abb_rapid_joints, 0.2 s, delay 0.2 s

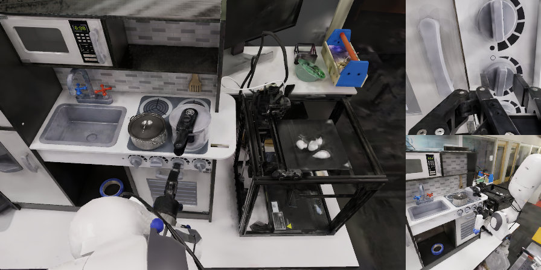R joints 33 15 -18 -150 -155 107 -86, 598 50 463, 99 -14 0, -2 -14 99, 35. Camera 94 -45 1249, 64 1 -77, 3 -100 1
MoveAbsJ [32.6,14.6,-17.7,-150.0,-154.8,107.2,-86.1], vmax, fine, tool0;
g_MoveTo 35.2;

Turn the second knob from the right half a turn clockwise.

MoveAbsJ [32.5,14.3,-17.8,-150.2,-155.0,107.2,-86.2], vmax, fine, tool0;
g_MoveTo 0.0;
